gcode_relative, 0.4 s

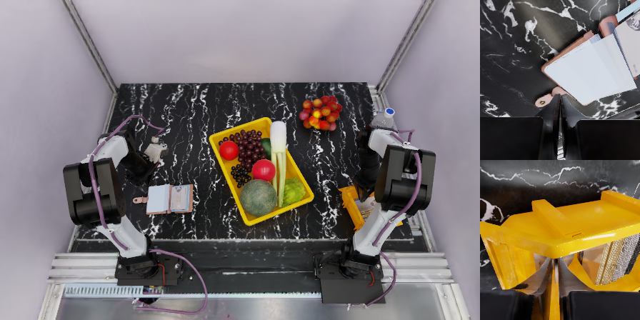R 217 -391 41, -34 -35 -87, -87 -25 43, 4. L 253 351 43, 2 -19 -98, -53 -84 15, 0. Camera -172 14 963, 50 1 -86, 0 -100 -1

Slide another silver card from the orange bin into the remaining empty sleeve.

T1 G91 G1 X2.4 Y-0.2 Z12.0 A-1.3 B4.6 C0.1 S0.0
